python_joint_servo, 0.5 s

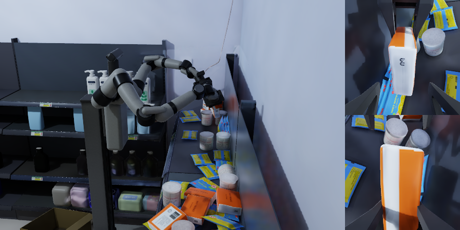R joints -45 32 -25 -102 6 18 -78, 532 2 210, 5 74 -67, 92 22 31, 30. L joints 41 126 80 -117 86 17 -39, 498 90 241, 39 -73 -56, -92 -25 -31, 59. Camera 473 -1756 788, -9 94 -34, 100 9 0
right.servo_j([-0.789, 0.555, -0.438, -1.786, 0.099, 0.307, -1.363])
right.gripper.move(0.030)
left.servo_j([0.713, 2.205, 1.396, -2.050, 1.499, 0.299, -0.673])
left.gripper.move(0.059)

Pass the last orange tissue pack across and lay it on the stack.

right.servo_j([-0.811, 0.532, -0.447, -1.790, 0.105, 0.334, -1.371])
right.gripper.move(0.000)
left.servo_j([0.703, 2.257, 1.355, -2.048, 1.531, 0.251, -0.638])
